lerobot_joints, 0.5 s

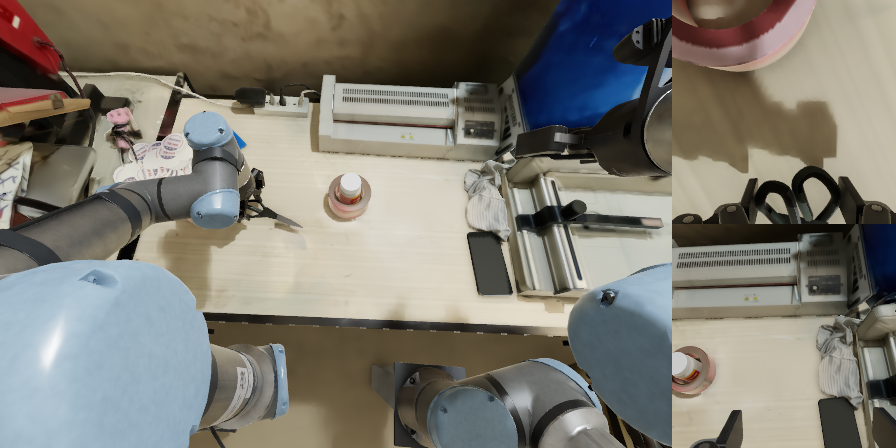R joints -72 -53 -113 -77 82 16, 372 -310 416, 48 1 -88, 0 -100 -2, 88. L joints -77 -95 -131 -44 90 -54, 428 215 39, 0 0 -100, 92 -39 0, 58. Camera 101 -28 766, 38 2 -92, 7 -100 1
{"right_j1.pos": -72.3, "right_j2.pos": -53.0, "right_j3.pos": -112.7, "right_j4.pos": -76.9, "right_j5.pos": 82.3, "right_j6.pos": 15.7, "right_grip.pos": 100, "left_j1.pos": -76.9, "left_j2.pos": -95.5, "left_j3.pos": -131.2, "left_j4.pos": -43.5, "left_j5.pos": 90.0, "left_j6.pos": -54.1, "left_grip.pos": 66}

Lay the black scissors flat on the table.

{"right_j1.pos": -72.3, "right_j2.pos": -53.0, "right_j3.pos": -112.7, "right_j4.pos": -76.9, "right_j5.pos": 82.3, "right_j6.pos": 15.7, "right_grip.pos": 100, "left_j1.pos": -76.7, "left_j2.pos": -96.6, "left_j3.pos": -131.7, "left_j4.pos": -41.8, "left_j5.pos": 90.0, "left_j6.pos": -54.0, "left_grip.pos": 20}
